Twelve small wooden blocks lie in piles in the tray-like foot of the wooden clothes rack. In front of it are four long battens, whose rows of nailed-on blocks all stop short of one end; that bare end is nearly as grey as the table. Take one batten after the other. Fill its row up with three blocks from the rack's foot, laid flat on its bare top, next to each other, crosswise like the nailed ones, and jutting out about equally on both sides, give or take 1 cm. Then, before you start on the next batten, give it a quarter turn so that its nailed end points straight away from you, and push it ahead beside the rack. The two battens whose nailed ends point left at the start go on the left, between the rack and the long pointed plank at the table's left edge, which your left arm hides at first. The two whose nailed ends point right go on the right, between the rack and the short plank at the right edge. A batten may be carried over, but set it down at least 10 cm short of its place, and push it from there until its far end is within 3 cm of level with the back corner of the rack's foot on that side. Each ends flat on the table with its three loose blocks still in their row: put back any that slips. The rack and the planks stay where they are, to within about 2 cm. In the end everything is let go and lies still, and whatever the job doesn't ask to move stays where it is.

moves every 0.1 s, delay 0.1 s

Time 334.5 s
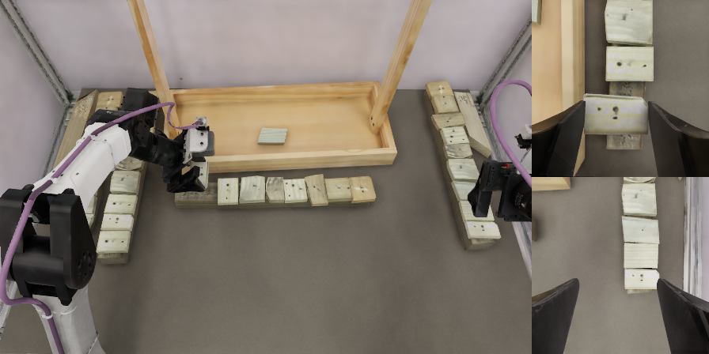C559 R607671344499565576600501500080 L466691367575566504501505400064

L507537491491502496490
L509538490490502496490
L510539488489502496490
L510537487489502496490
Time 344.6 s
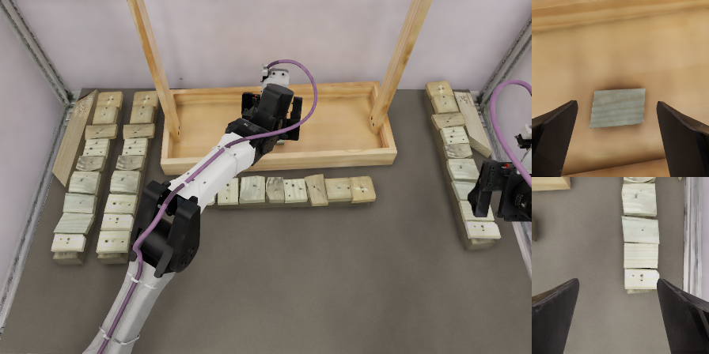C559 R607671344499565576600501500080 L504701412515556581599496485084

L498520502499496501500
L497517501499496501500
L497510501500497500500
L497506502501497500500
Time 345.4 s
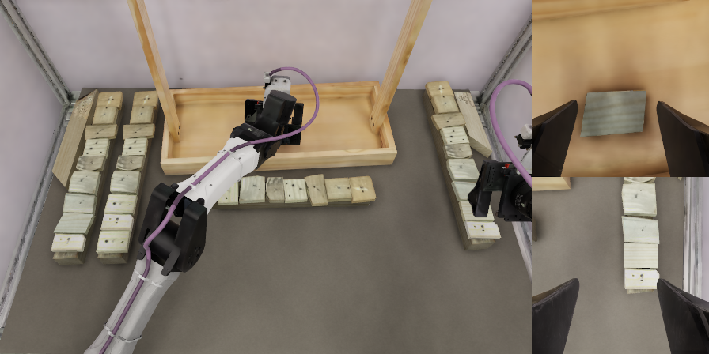C559 R607671344499565576600501500080 L504708412513558581599496486084

L497512500
L496512500
L496511500
L496511500
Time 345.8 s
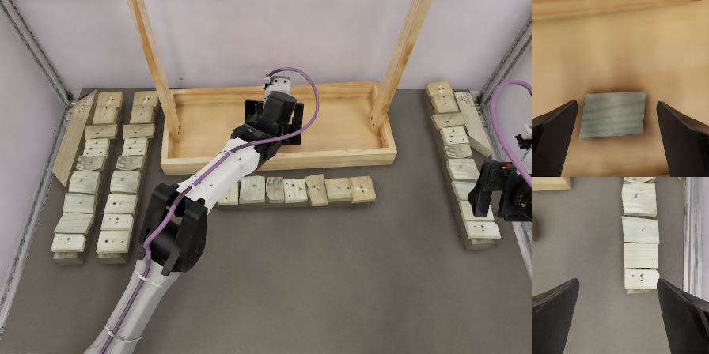C559 R607671344499565576600501500080 L504708412513557581599496486084

L496511499
L496510499
L498506500
hold
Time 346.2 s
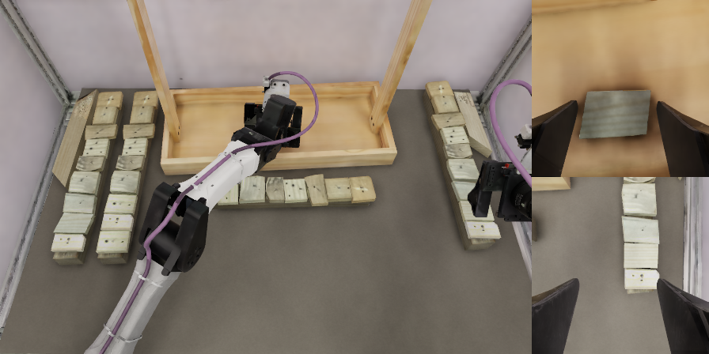C559 R607671344499565576600501500080 L503711412511558581599497488084

L500497501
L501496501
L500497501
L500497500
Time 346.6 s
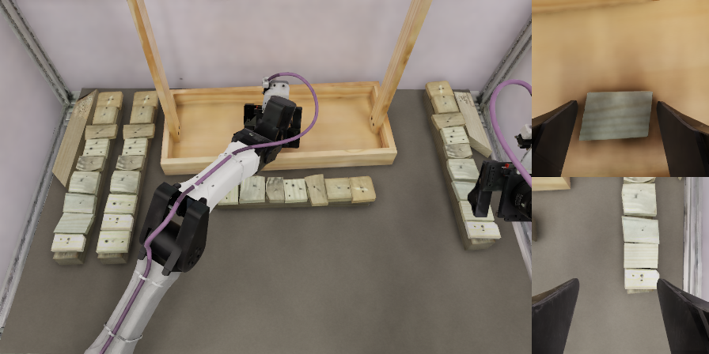C559 R607671344499565576600501500080 L503712412511557581599497489084

L500497500
L500498500
L500498500
L500497500
L500498500
L500498500
L500498500
L500498500
L500498500
L500498500
L500498500
L500498500
L500498500
L500498500500501500460
L500498500500501500460
L500498500500501500460
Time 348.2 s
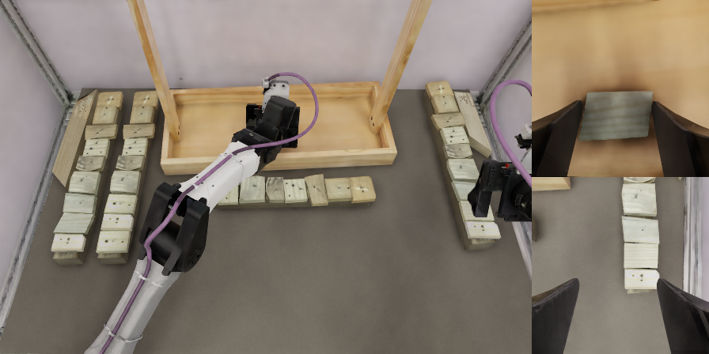C559 R607671344499565576600501500080 L503712412511557581599497489068

L500498500500501500460
L500498500500501500460
L500498500500500500460
L501479502503500498490
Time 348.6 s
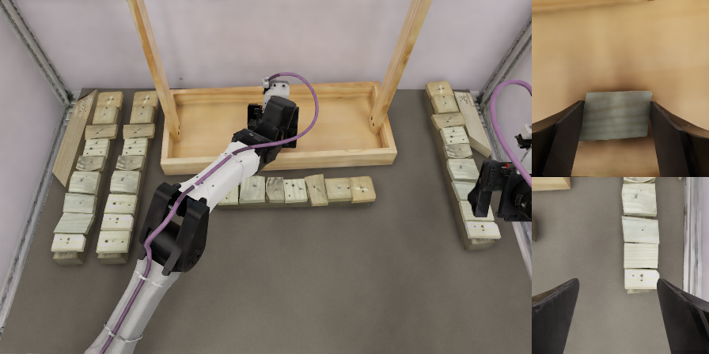C559 R607671344499565576600501500080 L503712412511557581599497488068

L501461504505500497490
L501453502505500497490
L501446501505500497490
L500433497505500497490
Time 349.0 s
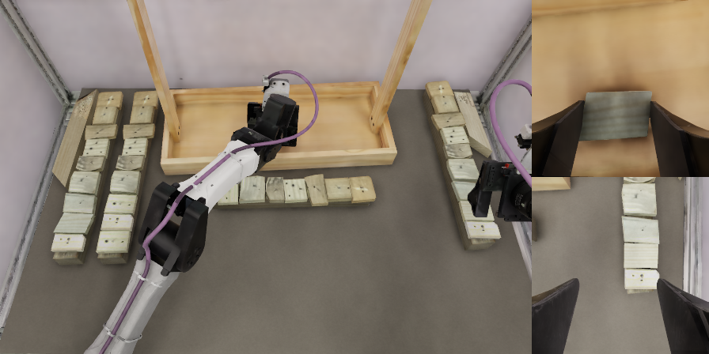C559 R607671344499565576600501500080 L503707412512556582599496488068

L500426493504500498490
L496424487503503498490
L493423483503507498490
L489435480503512499490
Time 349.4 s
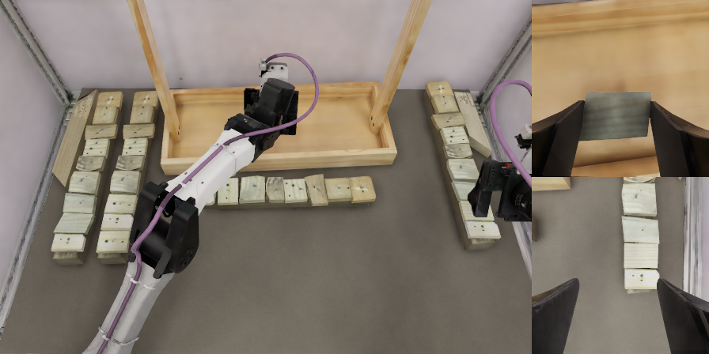C559 R607671344499565576600501500080 L502691409514555582599495487068

L484451479503515500490
L480471480502519501490
L477484484503521501490
L472489486504524501490
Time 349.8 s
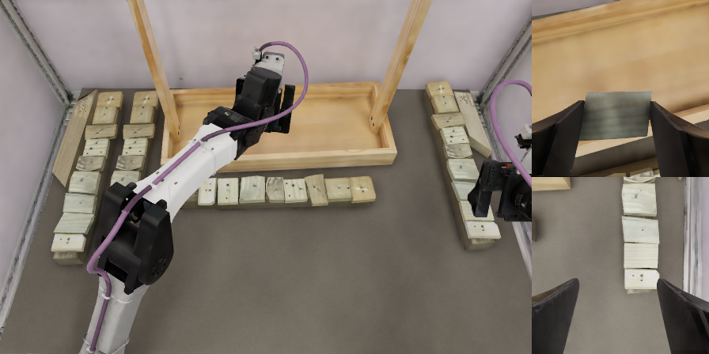C559 R607671344499565576600501500080 L498681400527557577595495471068

L472487485506527500490
L475481484508530499490
L478476483509532498490
L480477483509533498490
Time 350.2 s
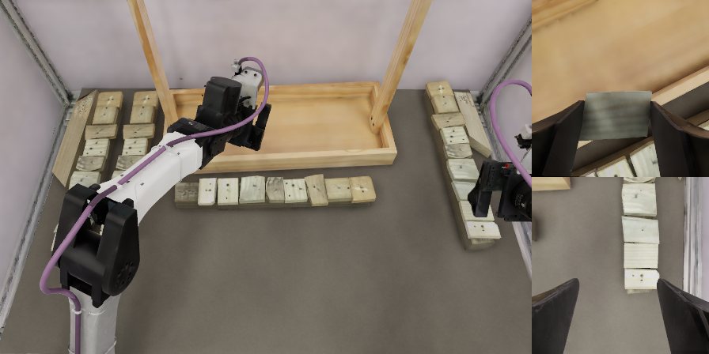C559 R607671344499565576600501500080 L488684393540560569588496453068

L480482481508533499490
L479497479505533499490
L479509476502534500490
L487510481501527500490
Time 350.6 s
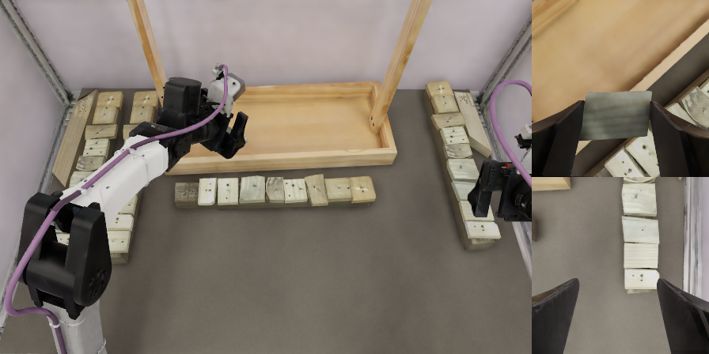C559 R607671344499565576600501500080 L478683388560558556570497428068

L485509477500527500490
L484508472499528500490
L477507467499531500490
L471504464498532499490
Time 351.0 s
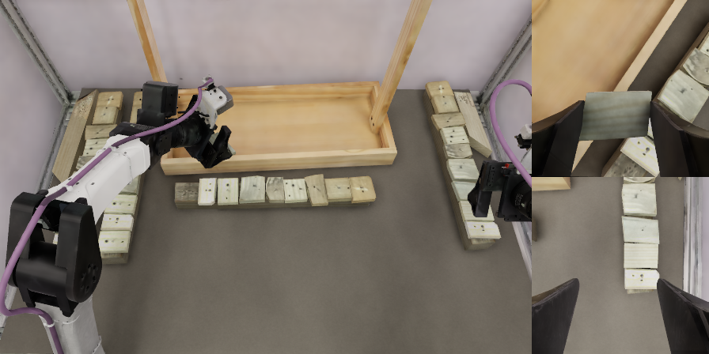C559 R607671344499565576600501500080 L473685383569559543554498416068

L470500463499532499490
L475495464500533498490
L480494466500532497490
L482499466498531496490
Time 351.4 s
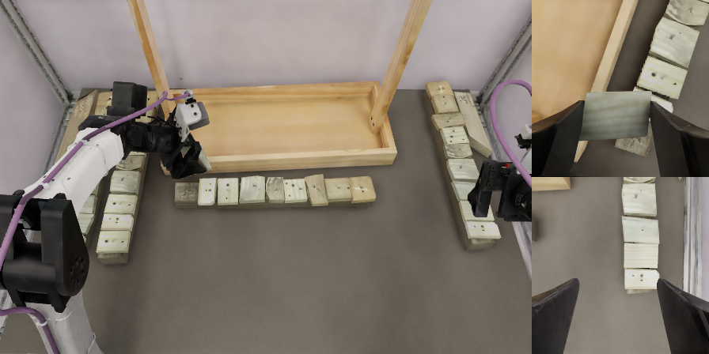C559 R607671344499565576600501500080 L462684375576561523527502404068

L481513463495530496490
L480521461493529496490
L485530465493523496490
L492531471493517495490
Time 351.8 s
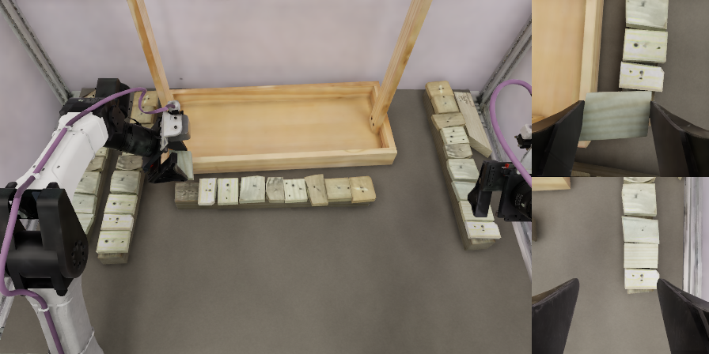C559 R607671344499565576600501500080 L455687370578562505505503400068

L498525477494511494490
L504523484494506494490
L506523487493503494490
L507525488492501494490
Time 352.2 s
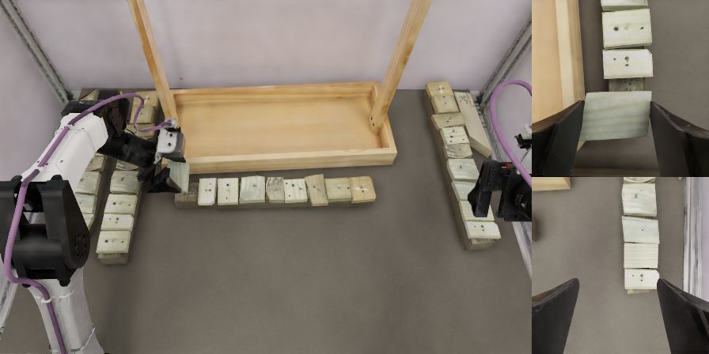C559 R607671344499565576600501500080 L453692367578563497493504400068

L508523491493500494490
L508521493494500494490
L509518494494500494490
L510517495493500494490
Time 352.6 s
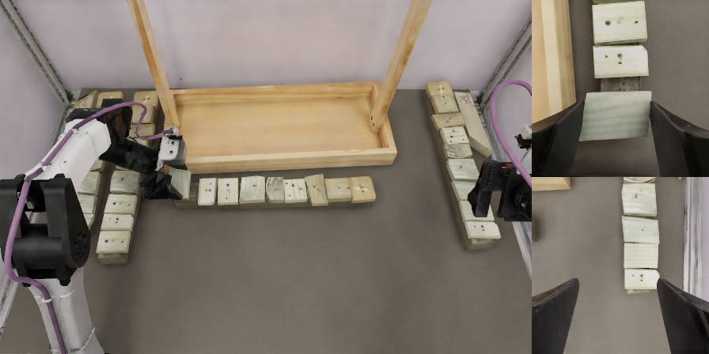C559 R607671344499565576600501500080 L453697366578563496493503400068

L511517493493500494490
L513518492492500494490
L513516490492500494490
L512512491492500494490
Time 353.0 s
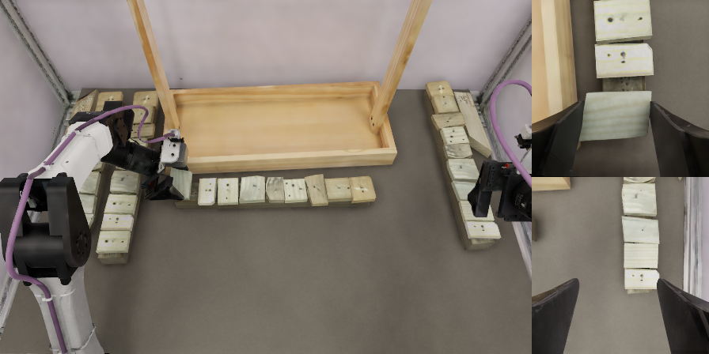C559 R607671344499565576600501500080 L454699366578563497492504400068

L510510491491499494490
L509509491491499494490
L509509490490499494490
L509509490490499494490
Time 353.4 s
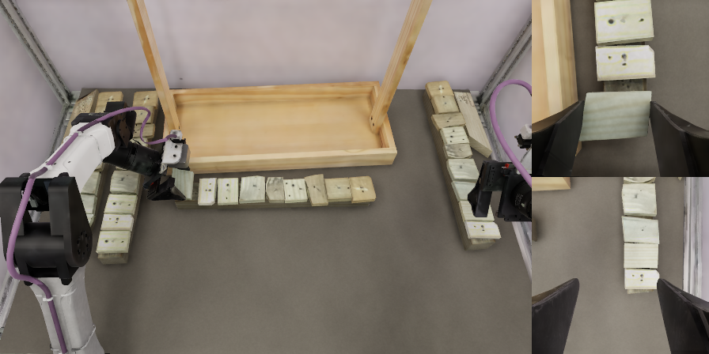C559 R607671344499565576600501500080 L455699367578562497492505400068

L508509490491499495490
L506505492494500496490
L503500494496500498490
L501498496
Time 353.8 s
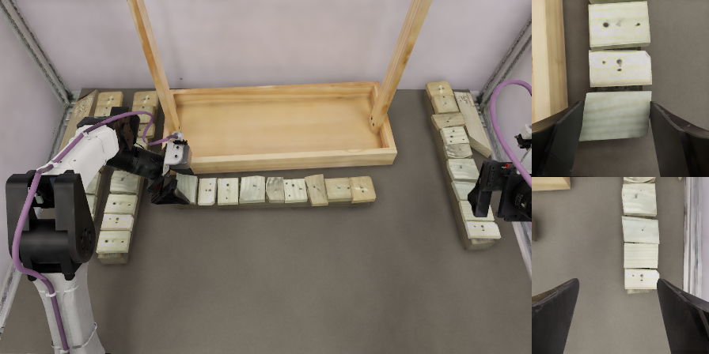C559 R607671344499565576600501500080 L457702365581558494493499400068

L500499497
hold
hold
hold
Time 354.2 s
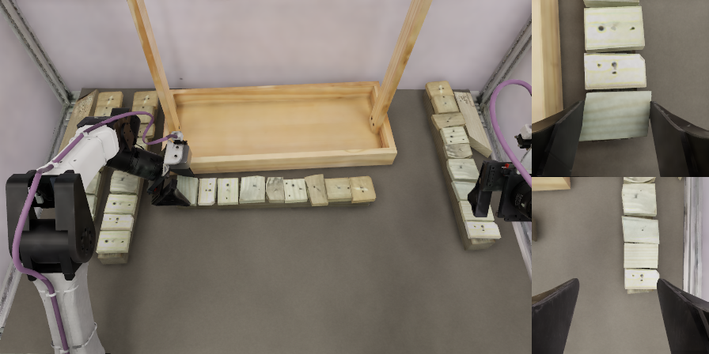C559 R607671344499565576600501500080 L457702364581558493493497400068

hold
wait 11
L499500502501500500521
L499500502501500500521
L499500502501500500519
